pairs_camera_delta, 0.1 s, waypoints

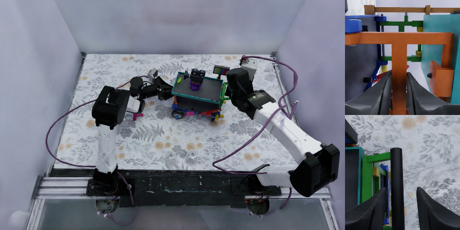R 264 -111 888, 24 -47 85, 96 25 -14, 32. L 18 -117 1017, 95 -28 15, -1 -50 -86, 14. Camera 937, -1 -50 -86

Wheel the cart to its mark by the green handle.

R: position x=-4 y=-1 z=+10 rotation rx=-1.0 ry=-0.1 rz=-2.0 grip=-1 | L: position x=+2 y=+1 z=-1 rotation rx=-0.5 ry=+0.1 rz=+0.3 grip=-14
